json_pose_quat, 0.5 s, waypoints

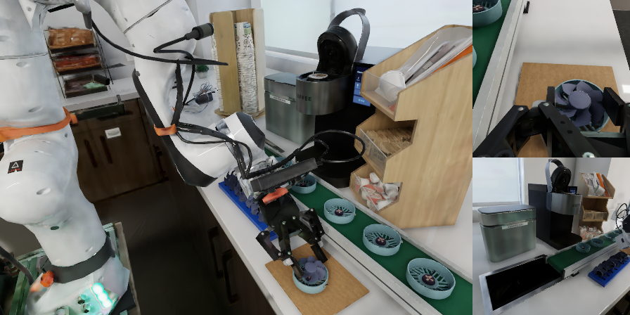R 370 -302 40, -4 -84 -55, -100 4 1, 50. Camera 95 -566 488, 41 77 -48, 85 -52 -10
{"arm": {"position": [0.370, -0.302, 0.040], "rotation": [0.345, 0.611, -0.632, 0.328], "gripper": 0.050}}

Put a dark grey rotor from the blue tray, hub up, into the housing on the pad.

{"arm": {"position": [0.368, -0.302, 0.042], "rotation": [0.345, 0.610, -0.633, 0.328], "gripper": 0.010}}
